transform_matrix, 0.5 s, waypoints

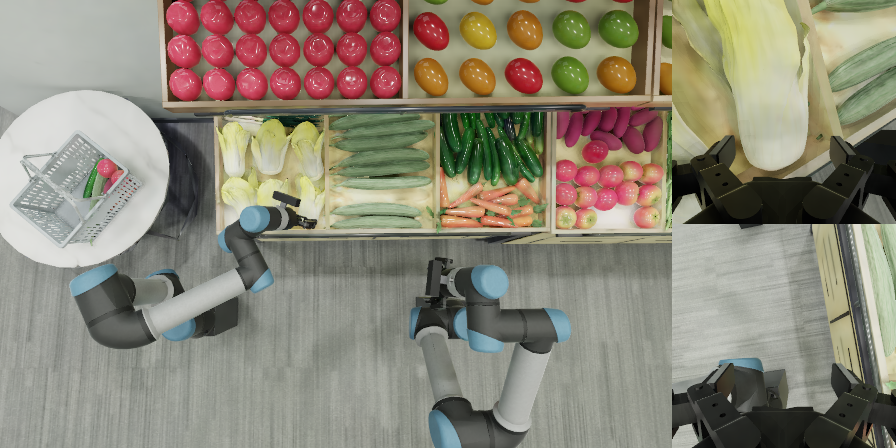R 147 -323 489, -3 26 -96, 98 -16 -8, 85. L 374 62 301, 14 -44 -89, -38 -85 36, 85. Camera 162 -51 1651, 14 0 -99, 0 -100 0
right matrix: 0.172 0.985 -0.033 0.147 0.952 -0.158 0.264 -0.323 0.254 -0.077 -0.964 0.489; gripper: 0.085
left matrix: 0.914 -0.380 0.142 0.374 -0.286 -0.852 -0.439 0.062 0.288 0.360 -0.887 0.301; gripper: 0.085

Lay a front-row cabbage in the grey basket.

left matrix: 0.930 -0.339 0.143 0.382 -0.309 -0.930 -0.197 0.054 0.200 0.139 -0.970 0.293
